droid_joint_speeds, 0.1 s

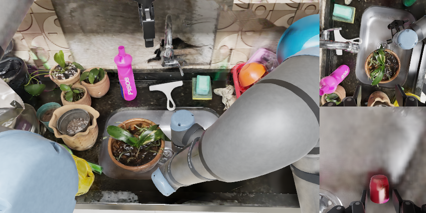R joints -49 -123 -125 -29 92 106, 421 -100 16, -10 -5 -99, -90 -42 11, 42. L joints -106 -109 -54 -107 90 65, 555 12 551, 1 0 -100, -99 -15 -1, 56. Camera -2 -45 948, 63 4 -78, 3 -100 -3

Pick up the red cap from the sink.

[0.00, 0.00, 0.01, -0.02, -0.01, -0.01, 0.98, 0.00, 0.00, 0.00, 0.00, 0.00, 0.00, 0.36]
